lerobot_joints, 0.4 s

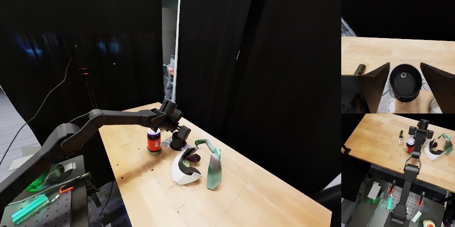R joints 8 148 127 -14 -4 0, 681 112 111, 80 18 -58, 20 -98 -4, 62. Camera 332 -320 501, 48 74 -47, 85 -53 3
{"j1.pos": 8.4, "j2.pos": 148.5, "j3.pos": 127.0, "j4.pos": -14.1, "j5.pos": -3.5, "j6.pos": 0.1, "grip.pos": 72}

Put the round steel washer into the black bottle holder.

{"j1.pos": 8.4, "j2.pos": 145.5, "j3.pos": 124.5, "j4.pos": -12.5, "j5.pos": -3.6, "j6.pos": 0.1, "grip.pos": 100}
